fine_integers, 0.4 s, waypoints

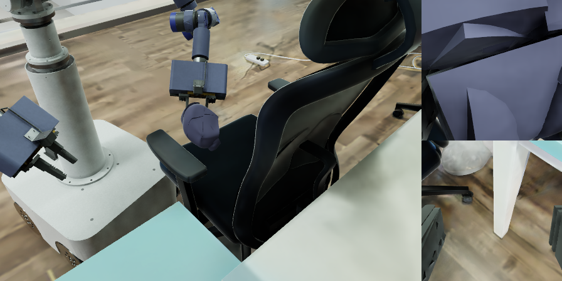R 374 -299 875, 63 34 -70, 48 -88 1, 41. L 458 28 846, 43 -66 -61, -80 -60 8, 39. Camera 906 -510 1353, -46 62 -64, 80 60 0
37434,-29863,87472,-26550,-6768,-11118,4058,45773,2779,84630,22275,-10617,10355,3887

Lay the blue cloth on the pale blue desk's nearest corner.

37446,-29875,87451,-26553,-6777,-11120,4106,50371,-13370,84261,21506,-11853,9443,2224
